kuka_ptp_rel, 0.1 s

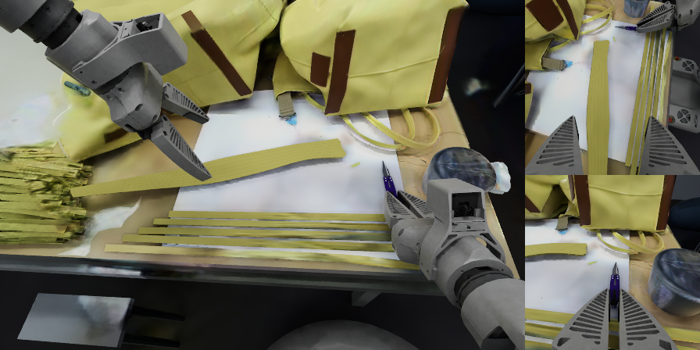R joints -67 2 -26 -123 5 -54 -23, 510 -29 22, 77 10 -63, 12 -99 0, 14. L joints -35 74 93 -94 -26 29 -69, 529 319 153, 8 -33 -94, -97 -25 0, 119. Camera 244 131 512, 53 17 -83, 12 -98 -13

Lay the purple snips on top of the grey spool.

R: PTP_REL {A1 0.15, A2 -0.11, A3 -0.11, A4 -0.06, A5 -0.08, A6 -0.31, A7 0.01}
R: GRIP(0.0)
L: GRIP(120.0)
